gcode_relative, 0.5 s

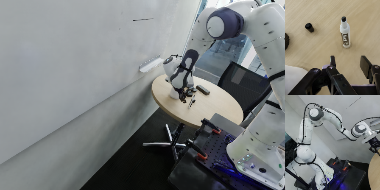R 411 -325 70, -41 -45 -79, -51 83 -20, 47. Camera 165 678 685, 42 -71 -56, -77 -61 19

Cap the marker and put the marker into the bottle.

G91 G1 X-0.7 Y-53.9 Z29.1 A12.0 B-20.7 C-35.5 S46.9
